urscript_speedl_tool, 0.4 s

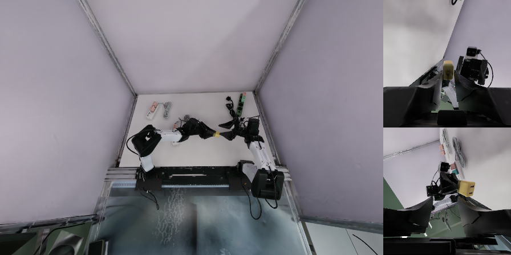R 167 759 423, -78 32 54, 15 93 -34, 62. L 114 820 433, 86 42 30, 31 -88 35, 26. Camera 958, -3 86 50, 100 4 0

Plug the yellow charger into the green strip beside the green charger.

speedl(in_tool([0.001, 0.001, 0.002, 0.01, -0.01, 0.03]), a=5) # right
rq_move(59) # right
speedl(in_tool([0.024, 0.030, -0.033, -0.40, 0.34, -0.23]), a=5) # left
rq_move(222) # left
